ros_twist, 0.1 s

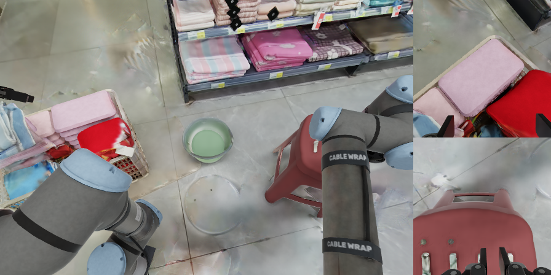R 512 -363 505, 0 0 -100, 2 100 0, 17. L 373 678 604, 48 0 -88, 0 -100 0, 87. Camera 87 -38 1171, 47 14 -87, 28 -96 0

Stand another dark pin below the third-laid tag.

right_twist: {linear: {x: 0.000, y: 0.000, z: 0.000}, angular: {x: 0.00, y: 0.00, z: 0.00}}
right_gripper: {position: 0.017}
left_twist: {linear: {x: 0.000, y: 0.000, z: 0.000}, angular: {x: 0.00, y: 0.00, z: 0.00}}
left_gripper: {position: 0.087}
